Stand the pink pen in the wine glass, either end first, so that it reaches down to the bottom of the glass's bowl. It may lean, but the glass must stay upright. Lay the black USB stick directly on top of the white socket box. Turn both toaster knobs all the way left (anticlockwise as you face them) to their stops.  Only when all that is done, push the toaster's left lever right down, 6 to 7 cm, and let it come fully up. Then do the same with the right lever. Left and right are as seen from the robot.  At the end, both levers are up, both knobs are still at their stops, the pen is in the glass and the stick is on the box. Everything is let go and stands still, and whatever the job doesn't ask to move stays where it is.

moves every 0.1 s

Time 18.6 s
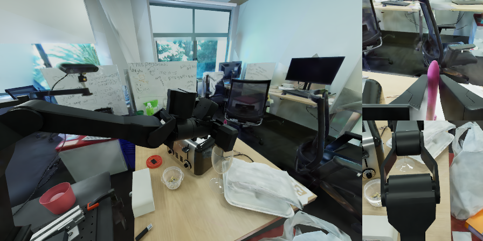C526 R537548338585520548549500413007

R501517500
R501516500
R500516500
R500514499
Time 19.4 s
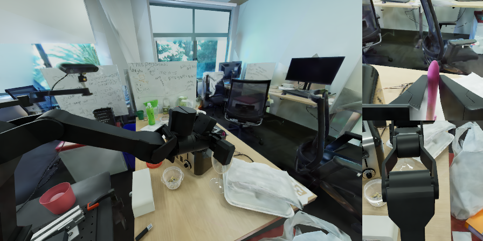C526 R537560338585520548549500413007

R500516499
R500514500
R500513501
R500511500
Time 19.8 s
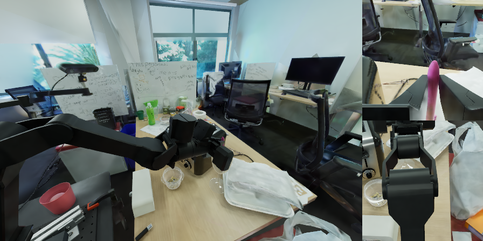C526 R537565338585520548549500413007

R501510500
R501510500
R500509500
R500507500
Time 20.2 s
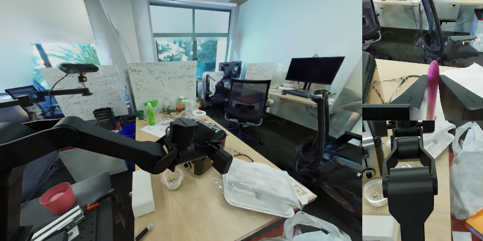C526 R537568338585520548549500413007

R500507500
R501507501
R501507500
R500505500
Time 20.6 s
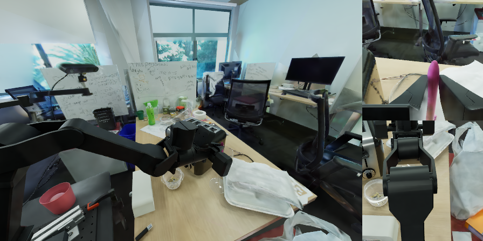C526 R537570338585520548549500413007

R500506499
R500505499
R500505500
R501505501
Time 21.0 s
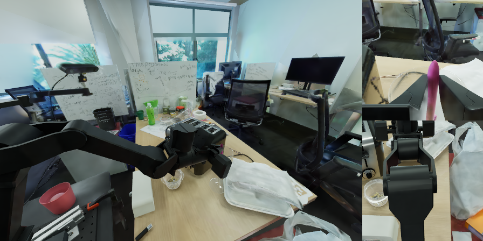C526 R537572338585520548549500413007

R501506500
R500506500
R500505500
R500504500
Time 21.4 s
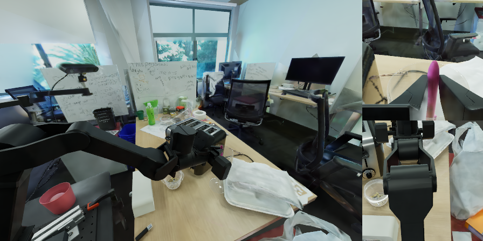C526 R537574338585520548549500413007

R500504500
R500503500
R501502500
hold
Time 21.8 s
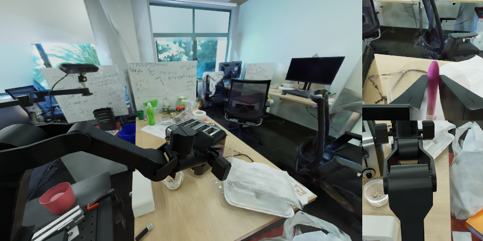C526 R537575338585520548549500413007

hold
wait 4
R500499500500499500524
R500500500500499500524
R500500500500500500516
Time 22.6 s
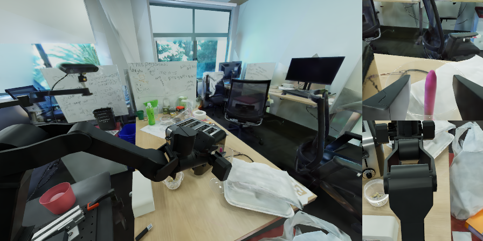C526 R537575337585521548549500413032

hold
hold
hold
hold
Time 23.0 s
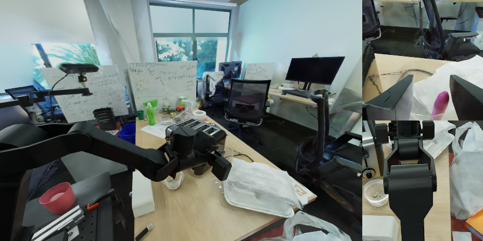C526 R537575338585521548550500413029

hold
R500495499499500502500
R499488499498500504500
R499488499498500504500
R497489497
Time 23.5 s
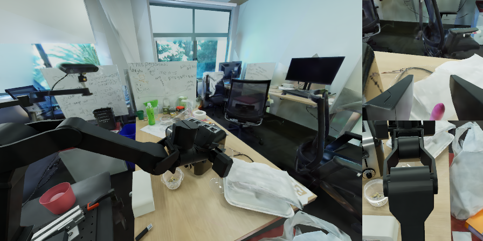C526 R537571337584525548549500413029

R496489494500500502500
R495490492500501502500
R495490491
R495490491500501500500
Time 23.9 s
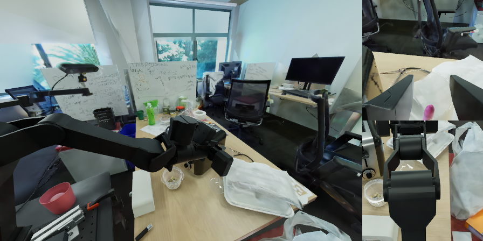C526 R535567334584526547548501412029

R494490492
R496494495
R498498498
hold
